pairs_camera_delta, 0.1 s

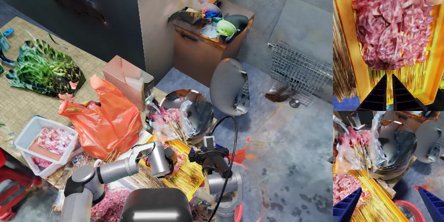R 167 158 1161, -13 -37 92, 99 -14 8, 103. L 19 271 1218, 16 32 93, 61 -77 16, 12. Camera 1313, -1 -49 -87

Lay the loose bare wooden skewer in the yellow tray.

L: position x=-50 y=+14 z=-13 rotation rx=-3.7 ry=-2.6 rz=+0.9 grip=+1
